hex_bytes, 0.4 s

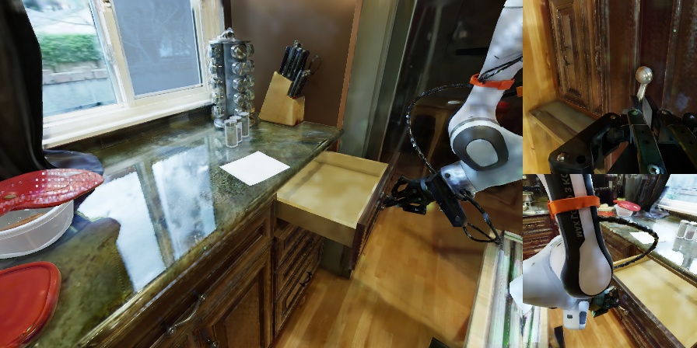R 402 455 635, -61 69 41, -56 -73 40, 11. Camera 338, 0 48 87, 100 0 0

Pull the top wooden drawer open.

8048048058097FC7F9BE8
